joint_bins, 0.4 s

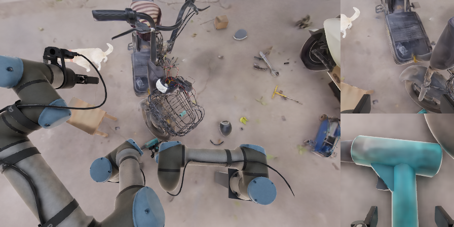R joints 4 -178 -92 13 73 52, 173 209 43, 30 24 -92, 63 -77 1, 76. L joints -46 -53 -109 -86 71 41, 373 430 909, 49 -1 -87, -2 -100 0, 88. Camera 72 9 1457, 31 8 -95, 11 -99 -5

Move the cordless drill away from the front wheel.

126 122 135 128 129 124 89 128 128 128 128 128 128 255
